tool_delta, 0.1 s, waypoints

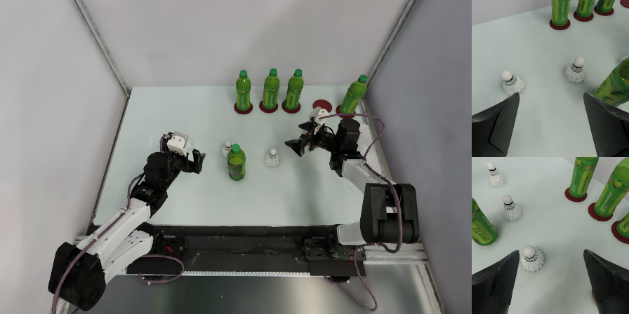R 193 762 543, -77 18 62, 62 -4 78, 86. L -175 764 480, 38 21 90, 92 0 -39, 85. Camera 939, -2 86 51, 100 2 0

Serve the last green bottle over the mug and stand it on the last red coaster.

R488414519533497498499 L501500500500501500501
